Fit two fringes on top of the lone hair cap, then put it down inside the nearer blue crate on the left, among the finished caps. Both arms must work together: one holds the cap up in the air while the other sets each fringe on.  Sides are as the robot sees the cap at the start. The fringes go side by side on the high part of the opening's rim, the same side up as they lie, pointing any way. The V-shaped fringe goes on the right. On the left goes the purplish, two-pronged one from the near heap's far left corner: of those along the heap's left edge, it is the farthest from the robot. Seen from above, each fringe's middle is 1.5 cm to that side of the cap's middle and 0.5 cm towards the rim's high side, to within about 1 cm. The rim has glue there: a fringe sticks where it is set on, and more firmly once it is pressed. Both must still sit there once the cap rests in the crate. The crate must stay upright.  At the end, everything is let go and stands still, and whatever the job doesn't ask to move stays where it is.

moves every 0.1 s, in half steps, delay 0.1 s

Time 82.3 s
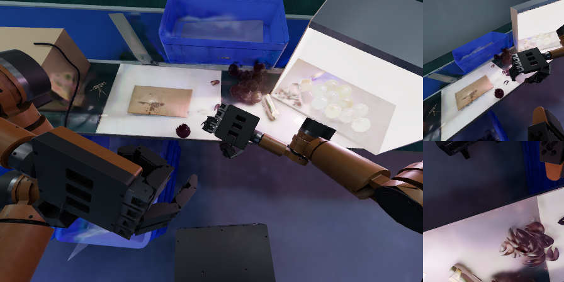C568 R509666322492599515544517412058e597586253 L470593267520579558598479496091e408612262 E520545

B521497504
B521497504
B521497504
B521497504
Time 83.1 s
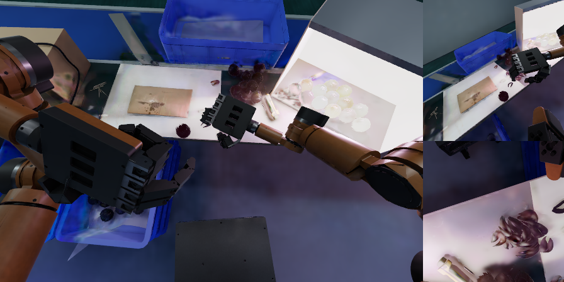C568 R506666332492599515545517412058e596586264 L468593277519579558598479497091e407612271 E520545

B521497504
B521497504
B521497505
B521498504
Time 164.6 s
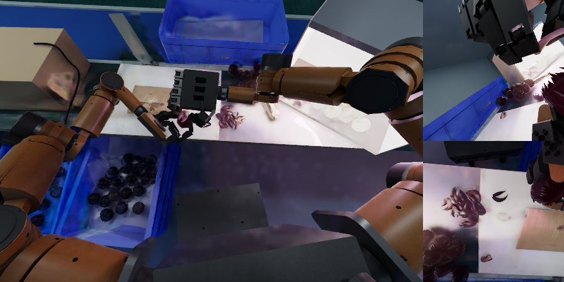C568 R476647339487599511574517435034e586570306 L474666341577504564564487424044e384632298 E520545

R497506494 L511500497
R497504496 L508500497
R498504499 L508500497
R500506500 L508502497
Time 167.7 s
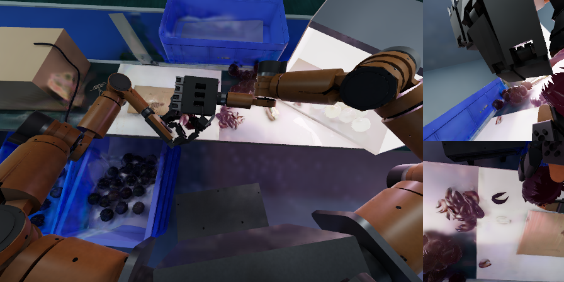C568 R475653338487598512575518436034e588575311 L480666339577504563563487424044e388633298 E520545

R502504501
R502504501e507506513
R500506500e507508513
R500504500
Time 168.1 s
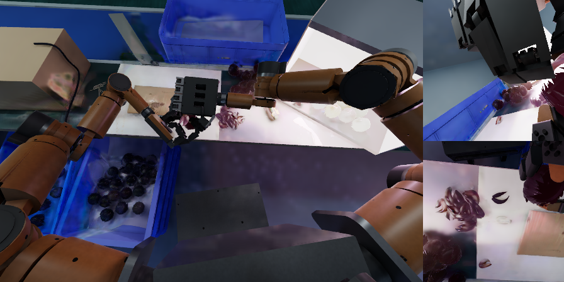C568 R476654338487598512575518436034e589575312 L480666339577504563563487424044e388633298 E520545

R502504501
R500504500
R501504498
R501504498
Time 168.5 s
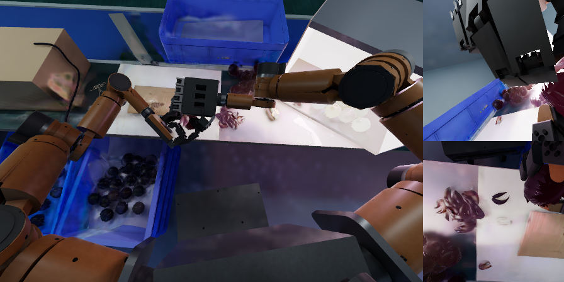C568 R476654338487598512575518436034e589576313 L480666339577504563563487424044e388633298 E520545

R500504500
R500504500
R500506500
R500504500
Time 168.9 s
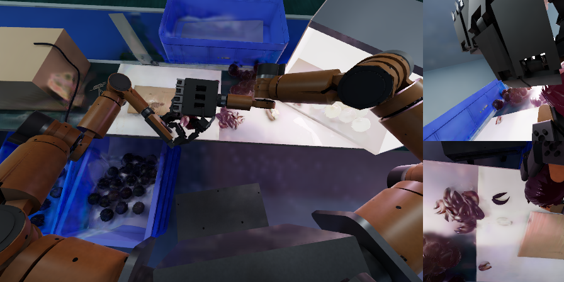C568 R476655338487598512575518436034e589577313 L480666339577504563563487424044e388633298 E520545

R502504501
R500504500e506508510
R500504500e506508510
R500504500
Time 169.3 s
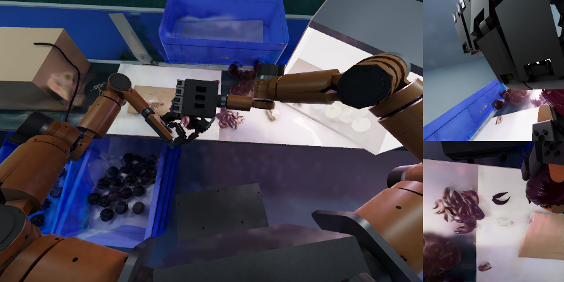C568 R476656338487598512575518436034e589578314 L480666339577504563563487424044e388633298 E520545

R500506500
R500504500
R500504500
R500504500
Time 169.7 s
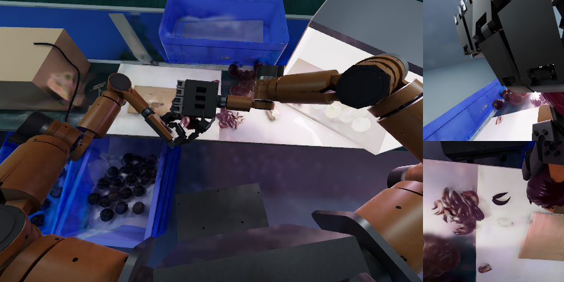C568 R476657338487598512575518436034e589579315 L480666339577504563563487424044e388633298 E520545

R500504500
R500506500
R500506500
R500500500
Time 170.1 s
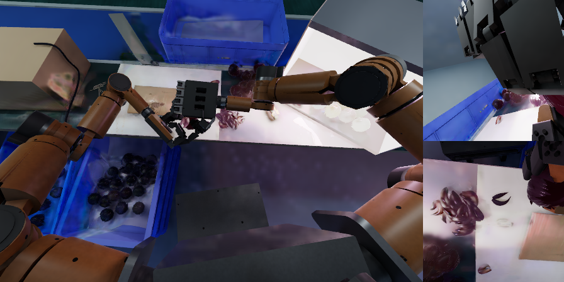C568 R476658338486598512575518436034e589579315 L480666339577504563563487424044e388633298 E520545

R500500500
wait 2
R500498500500500500517
R500496500500500500517
R500496500500500500505
hold
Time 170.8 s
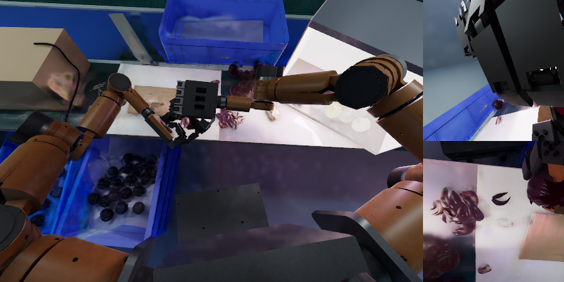C568 R476657338487598512575518436051e589579315 L480666339577504563563487424044e388633298 E520545

R500492500
R500486500
R500478500
R500472500
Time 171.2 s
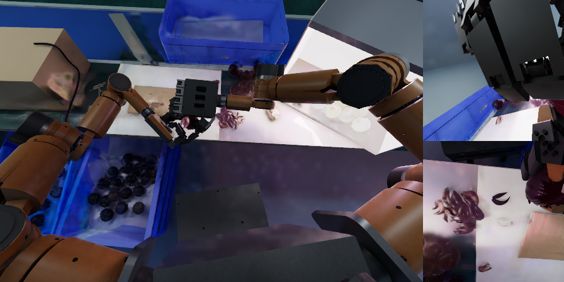C568 R476654338487598512575518436051e590576314 L480666339577504563563487424044e388633298 E520545

R500474500
R504476502
R507474504
R509472505
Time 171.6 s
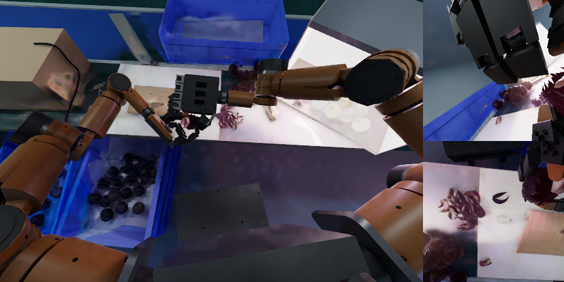C568 R477649338487598512575518436051e591572313 L480666339577504563563487424044e388633298 E520545

R509472505
R507480504
R515492506
R523500508
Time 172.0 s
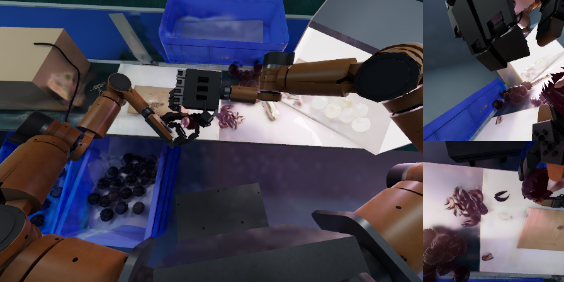C568 R479645339487598512575518436051e593569314 L480666339577504563563487424044e388633298 E520545

R524504510
R524504510
R526504511
R526504511
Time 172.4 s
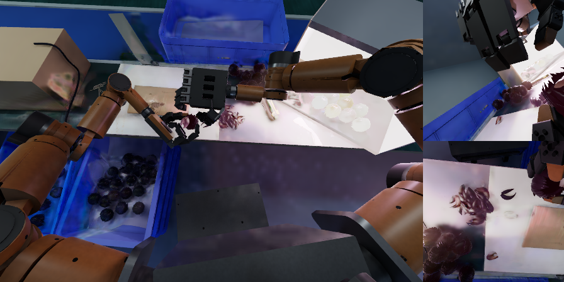C568 R485646341487598512575518436051e596568315 L480666339577504563563487424044e387633298 E520545

R519502507
R514510507 L488500501500494500500
R516518508 L476498499500488500500
R517520507 L471500499500488500500
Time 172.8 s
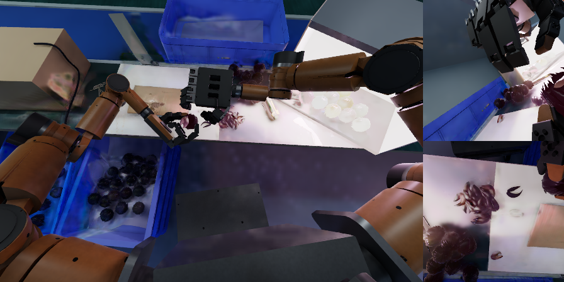C568 R489649343486598512575518436051e598569317 L478666339574504567567487427044e383635297 E520545

R517520507500498500500 L473500500500488500500e459532479
R516520508 L473500500500488500500e460532477
R512514508 L480500499501492498500
R503516504 L480500499500490500500
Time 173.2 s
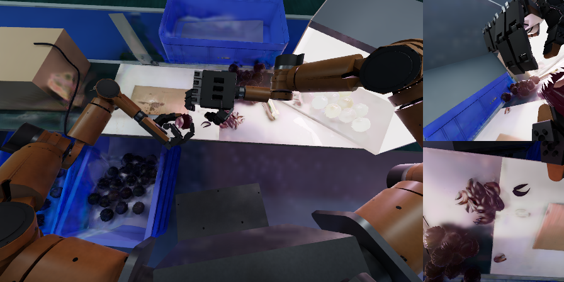C568 R492653344486598512575518437051e599572319 L472666339569504573572487432044e374640292 E520545

R496522500502498501500 L473500500500486500500
R494526499 L471500499500488500500
R496526500499498502500 L471502499500488500500
R496524500 L473500500500486500500
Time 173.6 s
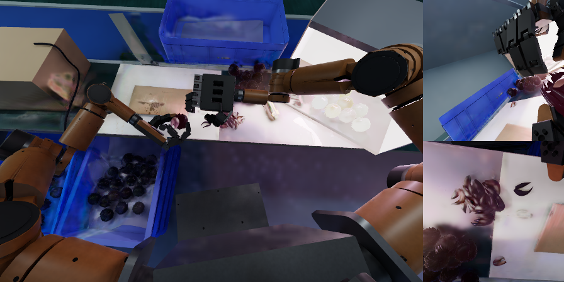C568 R491658344485598512576519438051e598576320 L467665339561504579579486440044e366643288 E520545

R496516500500498500500 L483500498500492500500
R496516498 L483500498500492500500
R496522500 L475500500500488500500
R496522500500498500500 L474500498500488500500
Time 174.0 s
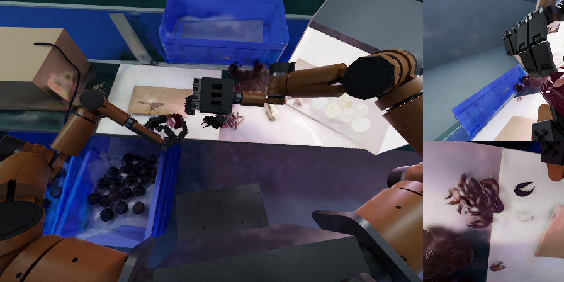C568 R489662344485598512576519438051e596580321 L462665339554504584584486447044e359644284 E520545

R496520500 L476500499500488500500
R496518500502498501500 L480500499500490500500
R496516500 L482500500500492500500
R498512499 L485500499500494500500
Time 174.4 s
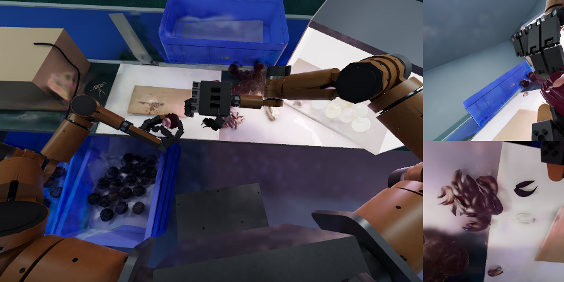C568 R488666344484598513577520440051e595584322 L457664339547503588588486454044e353644279 E520545

R498510499 L488502498499494502500
R496512500500498500500 L487500500500494500500
R496512500 L487500500500494500500
R498510499 L489500499500494500500
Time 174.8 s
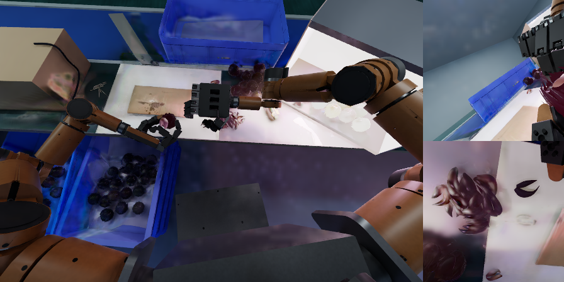C568 R488669344484598512578520441051e594587322 L455665339542504591590486459044e350644277 E520545

R498508499 L489500499e492508489
R497508501 L489502499500496500500
R498508499 L493500501
R500506500500498500500 L494500499500496500500
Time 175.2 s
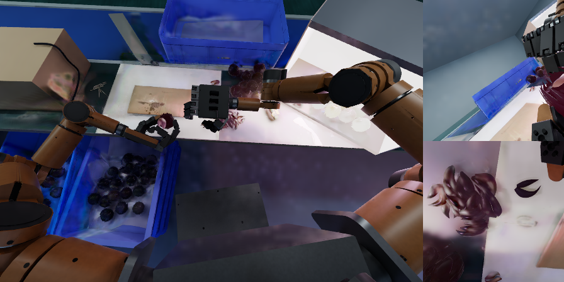C568 R487671344484598512578520441051e593589322 L453665339540504592591486461044e348645275 E520545

R499504502 L494500499
R497506501 L494500499500498500500
R498506499 L495498502500496500500
L496500500
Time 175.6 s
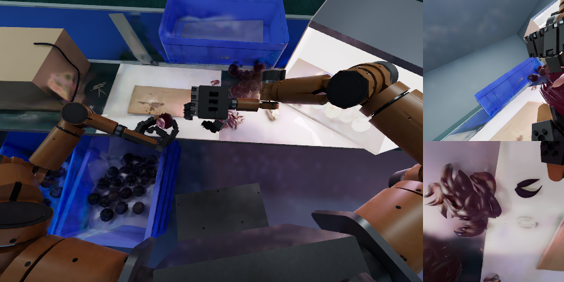C568 R487672344484598512578520441051e593590322 L451664339537504593592486464044e346645274 E520545

R500502500 L494500499
R500504500 L494500499500498500500
R498504499 L496500500
R498504499 L496500500500496500500
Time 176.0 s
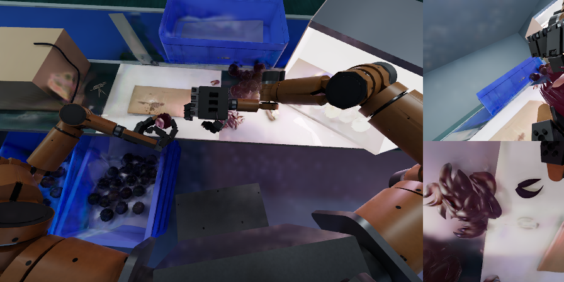C568 R487673344484598512578520441051e593591322 L450664339536504593593486465044e345644273 E520545

R499504502 L496500500
R499504502 L496500500
R498504499499498502500 L496500500500498500500
R498504499 L496500500
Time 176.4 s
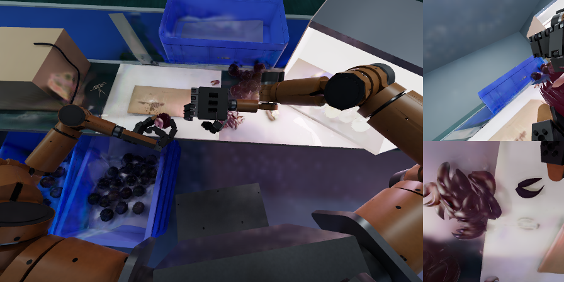C568 R487674344483598512579520442051e593592322 L449664339534503594593486467044e344644272 E520545

L496500500499498502500
hold
hold
hold
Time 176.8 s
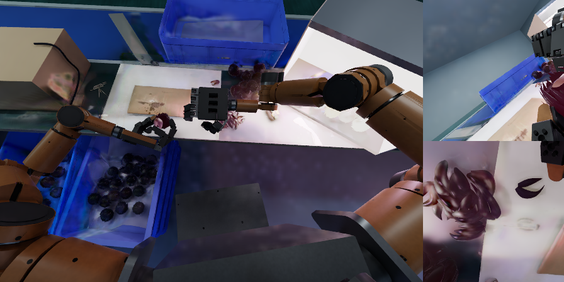C568 R486674344483598512579521442058e592593322 L449664339533504594594486468044e343644272 E520545

hold
R500504504500500500518
R499508511501500498518
R499508511
R500506509
R500506509
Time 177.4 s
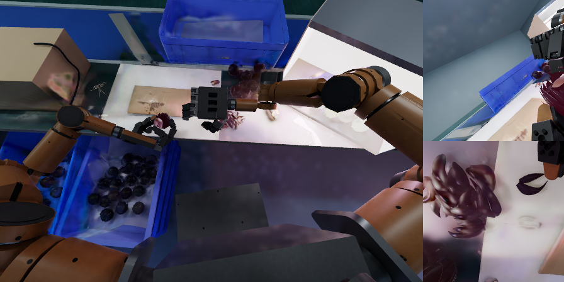C568 R486675346484598512579520442069e592595322 L449664339533504594594486468044e343644272 E520545

R500506509
R501504507
R501504507
R499504506
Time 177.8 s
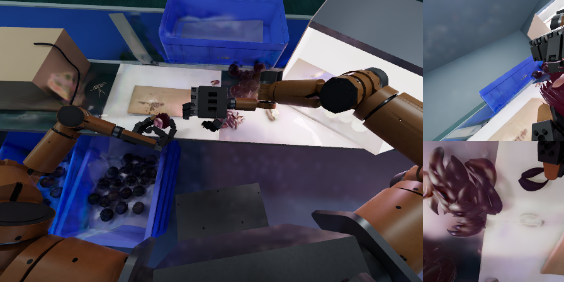C568 R486677348484598512579520442069e592597322 L449664339533504594594486468044e343644272 E520545

R500504504
R501502503
R499504502
R499504502
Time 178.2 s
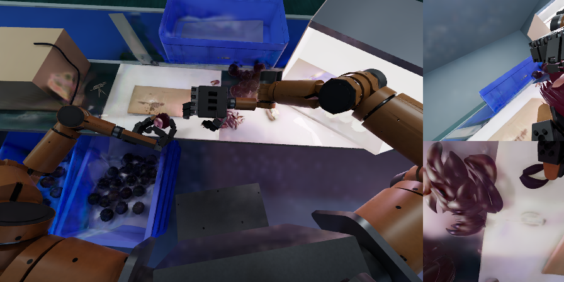C568 R486677349484598512579520442069e592598322 L449664339533504594594486468044e343644272 E520545

R500504500
R500504500
R500504500
R500506500
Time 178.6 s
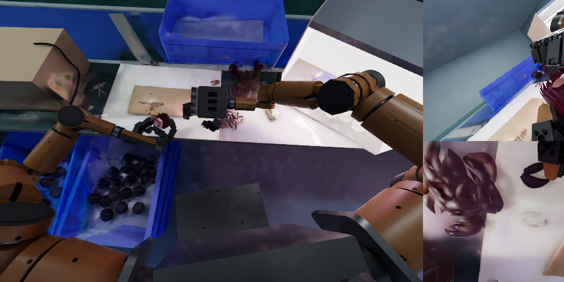C568 R486678349484598512579520442069e592599322 L449664339533504594594486468044e343644272 E520545

R500506500
R500504500
R500504500
R502504501
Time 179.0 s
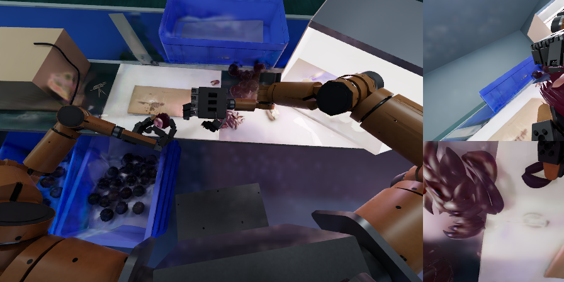C568 R486679349484598512579520442069e592600322 L449664339533504594594486468044e343644272 E520545

R502504501
hold
hold
hold
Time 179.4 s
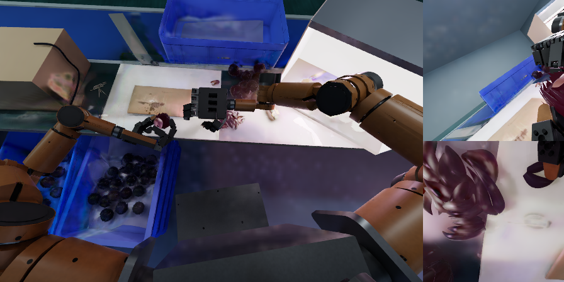C568 R486680349484598512579520442069e592600322 L449664339533504594594486468044e343644272 E520545

hold
R500502500
R500504500
hold
R500504500
R500504500
R500500500
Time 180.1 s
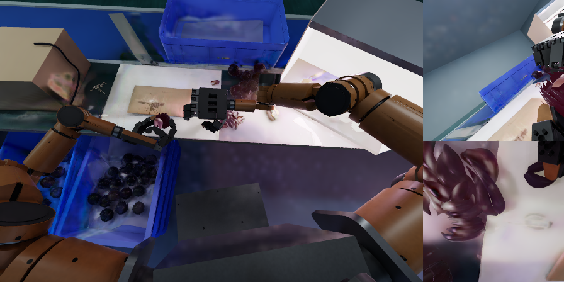C568 R486681349484598512579520442069e592600322 L449664339533504594594486468044e343644272 E520545

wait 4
R501500507500510500500
R502500514500520500500
R502500513498522499500
R504500513498524499500
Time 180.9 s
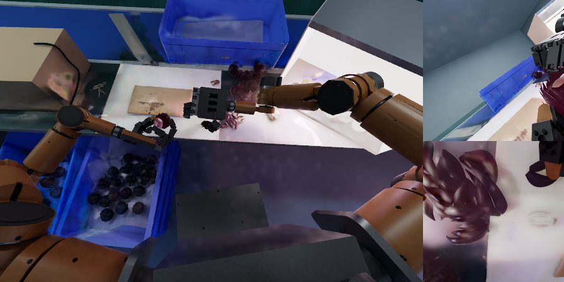C568 R487681352486598515569520431069e593599323 L449664339533504594594486468044e343644272 E520545

R504498513499524502500
R502498513499522502500
R505500512498522499500
R505500512498522499500
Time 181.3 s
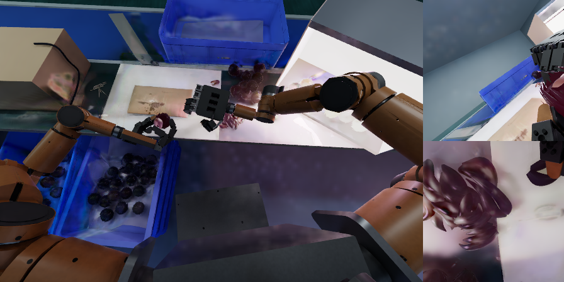C568 R488681355489598517557520421069e593598323 L449664339533504594594486468044e343644272 E520545

R505500512499522502500
R505500512499522502500
R506500510498522499500
R506500510498522499500
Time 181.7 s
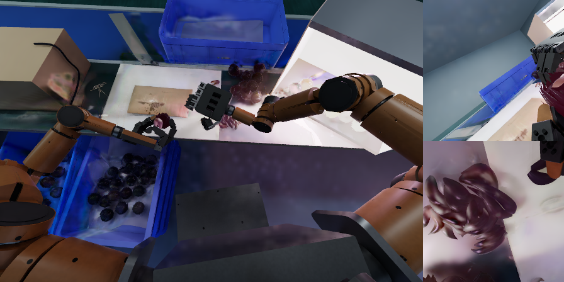C568 R489681358492598519542521412069e592598323 L449664339533504594594486468044e343644272 E520545

R506500510499522502500
R506500510499522502500
R507502508498522499500
R505500507498522499500
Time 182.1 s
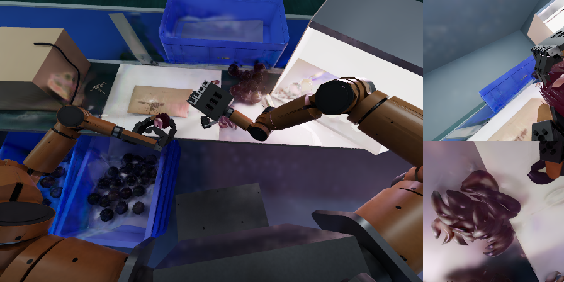C568 R491680361496598520524520405069e589600321 L449664339533504594594486468044e343644272 E520545

R503500504499512502500
R504500502499510502500
R505500507500516500500
R504500505500514500500
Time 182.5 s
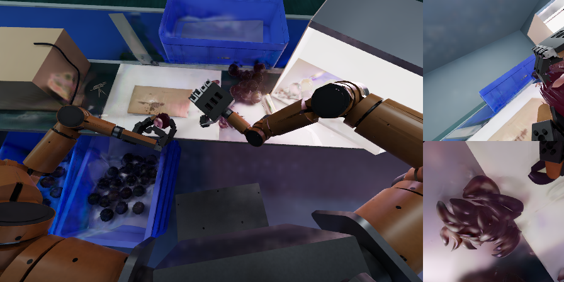C568 R492680363497598520515520403069e587602319 L449664339533504594594486468044e343644272 E520545

R504500505500512500500
R504500505500512500500
R503500504500512500500
R503500504499510502500
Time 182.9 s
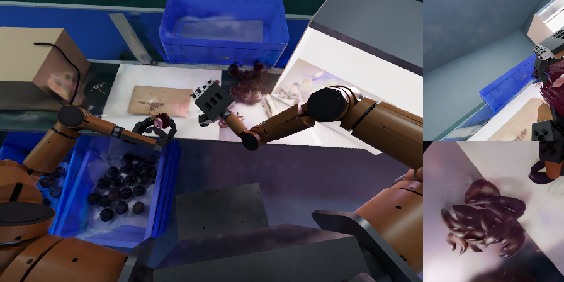C568 R493680364499598521505521402069e585604317 L449664339533504594594486468044e343644272 E520545

R504500502499508502500
R504500502500508500500
R504500502498508499500
R503500504498508499500e501514503
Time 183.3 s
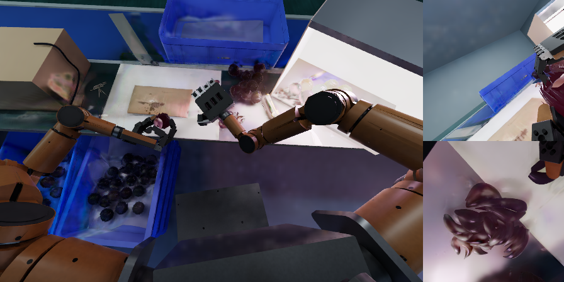C568 R494681365501598520499520402069e584606316 L449664339533504594594486468044e343644272 E520545

R503498504500508500500e503518504
R504500502499508502500
hold
R502500501500504500500
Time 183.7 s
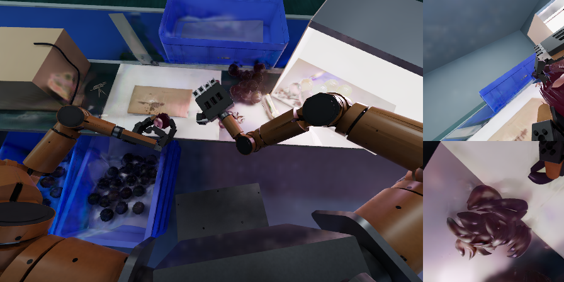C568 R495680365501598520494520402069e583608315 L449664339533504594594486468044e343644272 E520545

R503500504500506500500
R502500501500506500500
R504500502500506500500
R503500504500506500500
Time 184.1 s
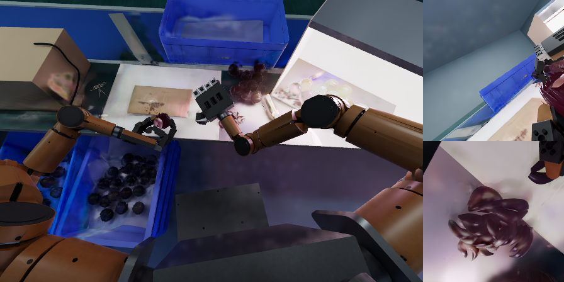C568 R495680366503598520489520403069e582609314 L449664339533504594594486468044e343644272 E520545

R503500504500508500500
R502500501500506500500e502518501
Re504514505
hold
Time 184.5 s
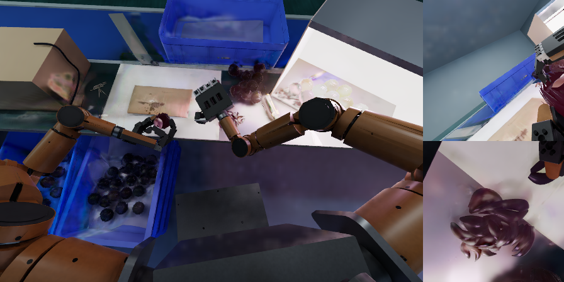C568 R496680366503598520486520403069e582611314 L449664339533504594594486468044e343644272 E520545

hold
hold
hold
hold
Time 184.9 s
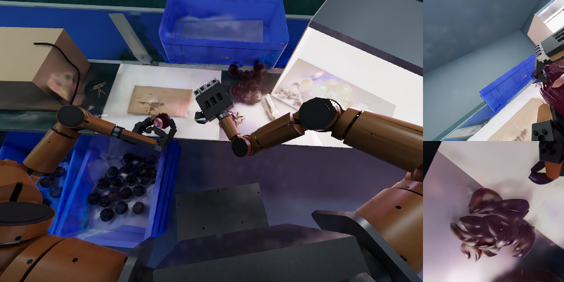C568 R496680366503598520486520403069e582611314 L449664339533504594594486468044e343644271 E520545

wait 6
R500496500
R500492500
R500480500
R498470499
R496476495500488500500
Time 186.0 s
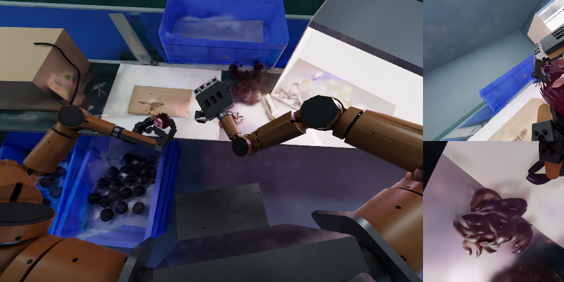C568 R496677366504598520486520403069e584608316 L449664339533504594594486468044e343644271 E520545

R494486490498478499500
R497492494498472499500
R495496493498466499500
R497498494499466497500
